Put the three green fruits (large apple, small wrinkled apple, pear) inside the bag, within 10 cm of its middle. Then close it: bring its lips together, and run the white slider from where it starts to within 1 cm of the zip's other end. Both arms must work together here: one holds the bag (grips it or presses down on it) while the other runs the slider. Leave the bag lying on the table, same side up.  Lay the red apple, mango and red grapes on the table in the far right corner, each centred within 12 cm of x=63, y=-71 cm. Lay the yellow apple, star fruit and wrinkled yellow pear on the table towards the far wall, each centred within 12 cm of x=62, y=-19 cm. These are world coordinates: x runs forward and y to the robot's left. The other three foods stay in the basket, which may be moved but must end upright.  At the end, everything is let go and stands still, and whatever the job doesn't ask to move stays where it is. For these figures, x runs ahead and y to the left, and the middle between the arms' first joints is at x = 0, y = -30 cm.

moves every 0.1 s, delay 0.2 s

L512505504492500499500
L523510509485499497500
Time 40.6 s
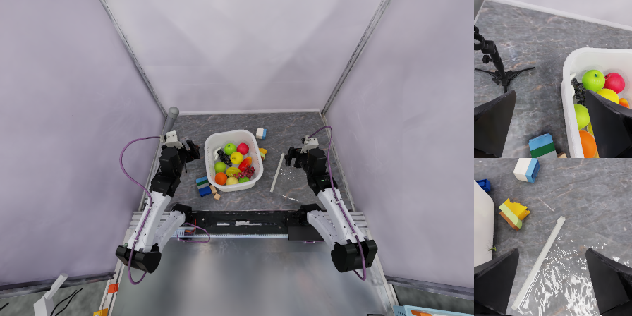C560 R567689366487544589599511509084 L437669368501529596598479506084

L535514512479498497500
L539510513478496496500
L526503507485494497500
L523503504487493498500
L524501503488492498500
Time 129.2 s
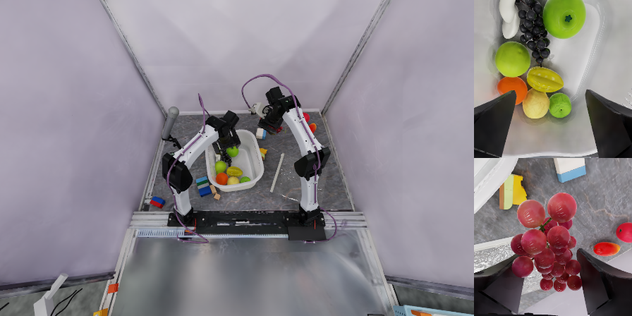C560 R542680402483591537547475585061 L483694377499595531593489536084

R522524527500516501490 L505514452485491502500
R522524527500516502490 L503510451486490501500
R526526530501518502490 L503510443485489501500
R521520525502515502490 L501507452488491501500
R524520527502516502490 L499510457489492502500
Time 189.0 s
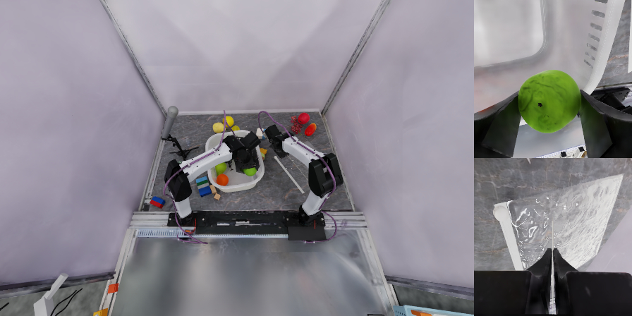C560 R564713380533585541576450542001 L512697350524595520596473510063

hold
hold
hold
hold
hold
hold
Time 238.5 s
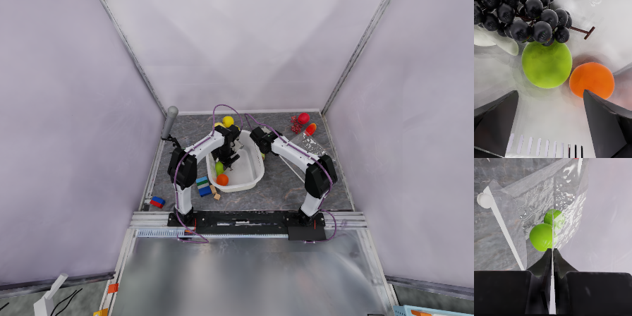C560 R560693379557562554556423530001 L471715367492600503566507425078

L496504508508496500500
L494513507506497499500
L494515505505497499500
L495516507504497499500
L497515508504498498500
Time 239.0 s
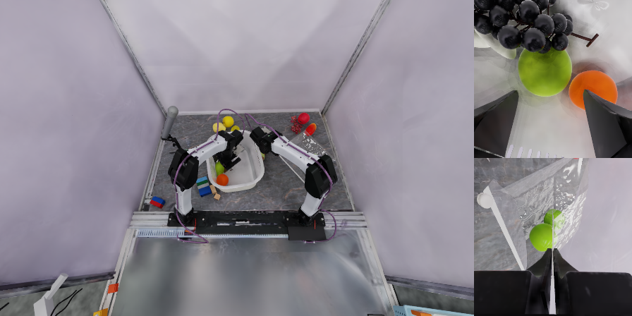C560 R560693379557562554556423530001 L471719366487599508566515426078

L496514508504498498500
L495515506503498499500
L495514506
L495513506
L494512505
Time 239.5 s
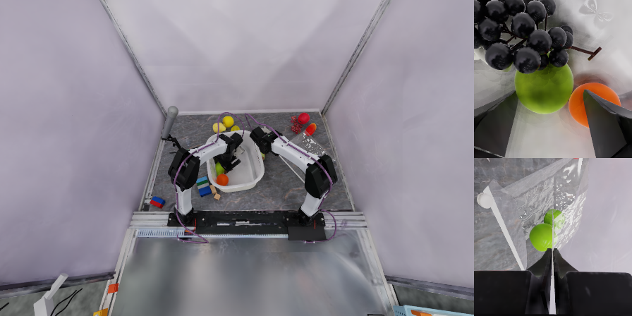C560 R560693379557562554556423530001 L471724367488599511566516426078

L493513504
L492515504
L492515504
L492513503
L493510503
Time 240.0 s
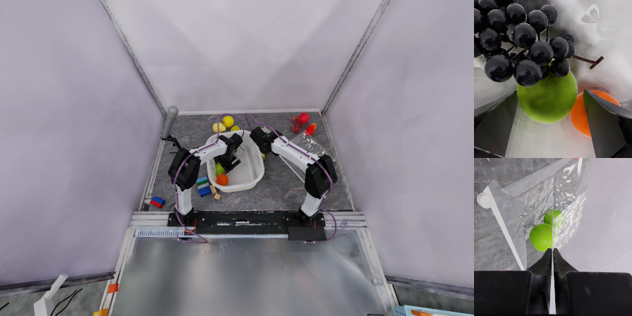C560 R560693379557562554556423530001 L472726368489599512566516427078

L493508502
L493507502
L493507502
L493506501
L496504501
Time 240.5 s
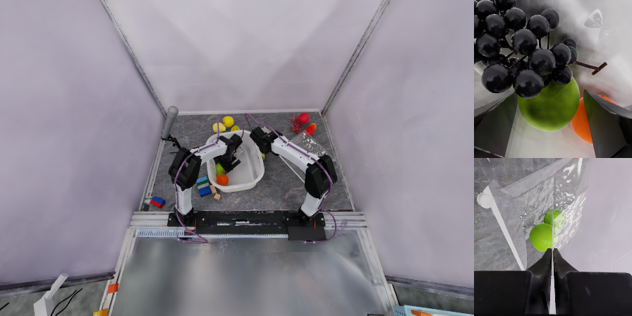C560 R560693379557562554556423530001 L471728368489599512567516428078

L498502500
hold
hold
L500499500500501500460
L500499500500500500460
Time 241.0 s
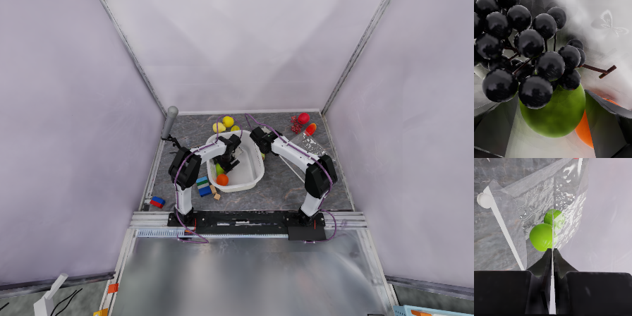C560 R560693379557562554556423530001 L470729368489599512568516428078

L500499500500500500460
L500499500500500500460
L500499500500500500460
L500499500500500500460
hold
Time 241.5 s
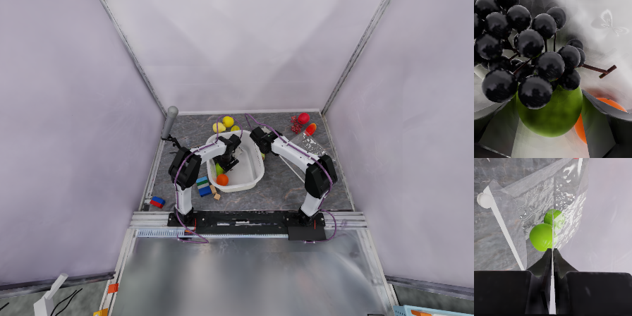C560 R560693379557562554556423530001 L470729368489599512567516428067

hold
L502484498
L504468496
L506452495
L510439496
L512436494506495494490
L514438489508490490490
L515446486511486486490
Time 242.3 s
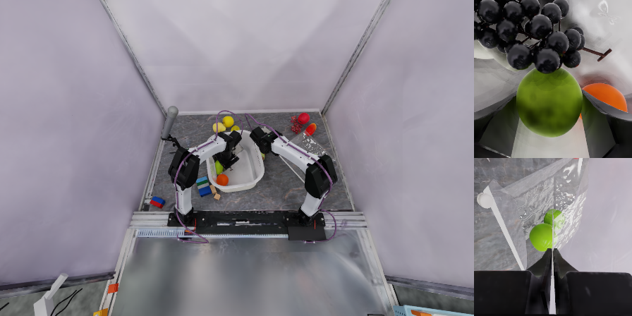C560 R560693379557562554556423530001 L470721369488599511567516428067

L517452488512484482490
L520459490512483480490
L521466490511483478490
L523472490510483477490
L525475491510483476490
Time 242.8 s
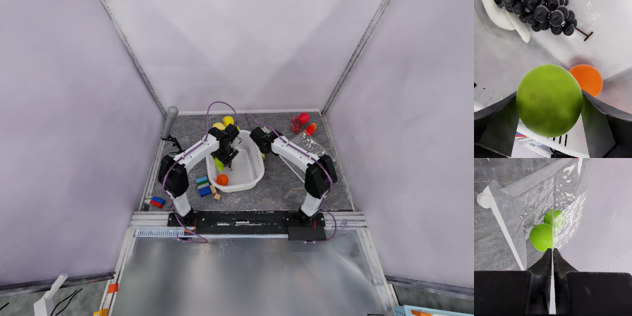C560 R560693379557562554556423530001 L473704366498597522579515441067

L523479495508487480490
L520484498506492485490
L517489500504496490490
L514493499502498492490
L512493498502499493490
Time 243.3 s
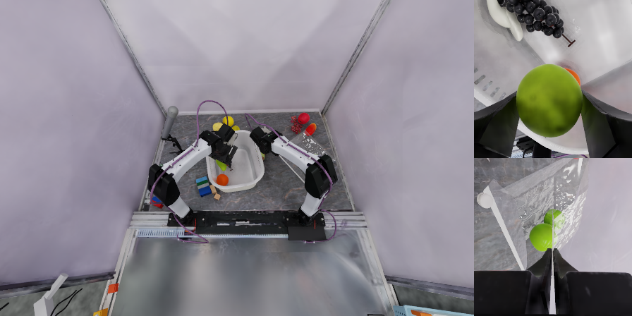C560 R560693379557562554556423530001 L476698364510594531589505454067

L512494498502500494490
L510493498502500495490
L507493499502500496490
L503494500502500497490
L501497501
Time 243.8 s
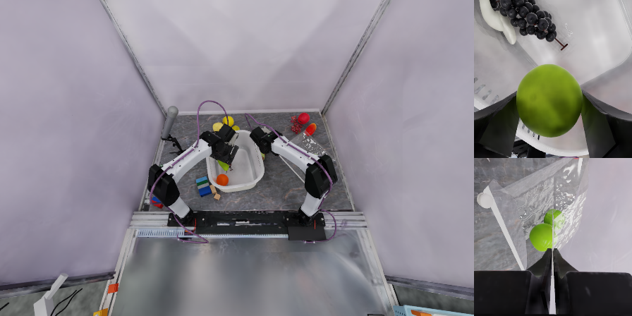C560 R560693379557562554556423530001 L478698364514594532589502455067

hold
L499502501
L499503500
L499502500
L499502500
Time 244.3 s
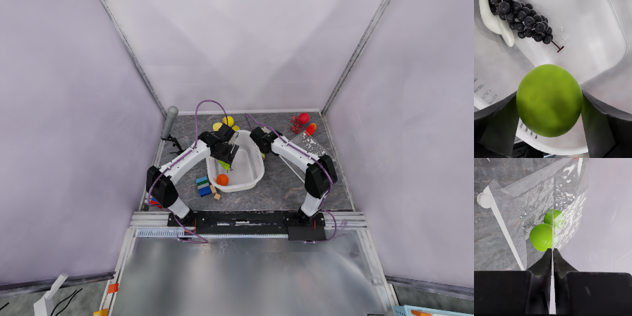C560 R560693379557562554556423530001 L479696364517593534590500456067

L499502500
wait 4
L504498500507502498490
L510494500515504496490
L515489499521505491490
L521478502527505487490
L523472507529504482490
L524472510528503480490
L525474509525503478490
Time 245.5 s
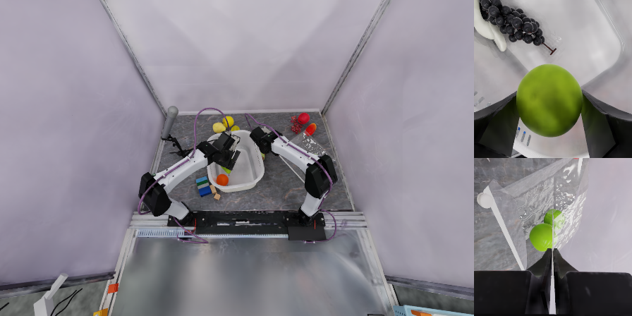C560 R560693379557562554556423530001 L482697360525586544587501450067

L526473509523503476490
L528471507521504474490
L529468506519506472490
L530466504516508470490
L531465502513510468490
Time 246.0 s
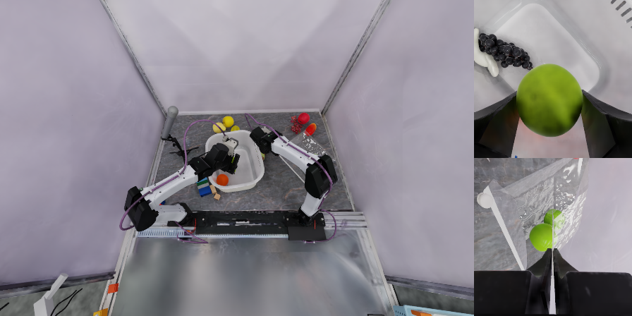C560 R560693379557562554556423530001 L488693359544566561584494446067

L529465500510513468490
L528464499508515468490
L523463499507517470490
L522462497506520471490
L524462491507523473490
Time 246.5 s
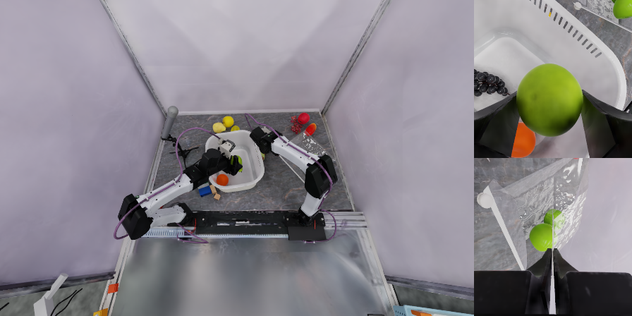C560 R560693379557562554556423530001 L495689357568543559572476435067

L526462486507525474490
L535466479508524478490
L542472476508522482490
L543477477507518486490
L545481475506514490490
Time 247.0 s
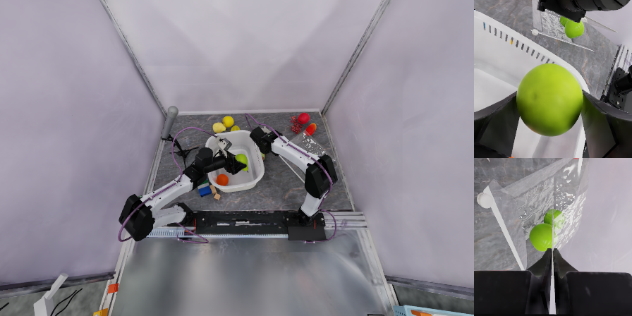C560 R560693379557562554556423530001 L502681354588520543547463420067

L544483478506509492490
L542483482506505493490
L542481485506500494490
L542478488506497494490
L540475490506495494490
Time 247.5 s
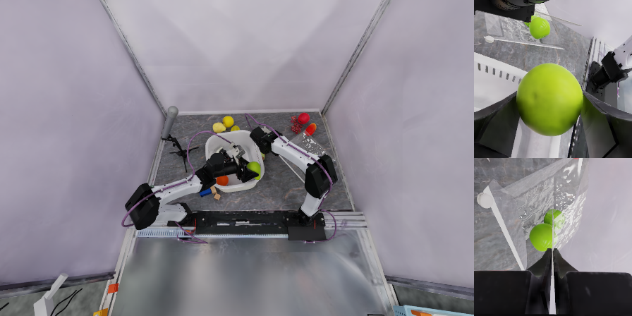C560 R560693379557562554556423530001 L518683343595515526530463412067

L541476491507493494490
L541480491506491495490
L540481491507491495490
L542482493508488495490
L543483496509486494490
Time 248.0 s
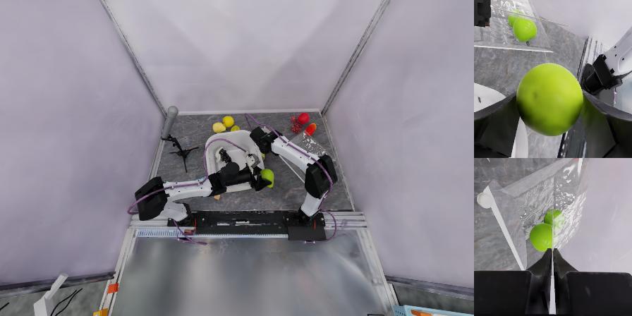C560 R560693379557562554556423530001 L533684333595516527531466411067

L545483497510484494490
L545488506512480494490
L544490515514476494490
L534487520513478494490
L527489530512476494490
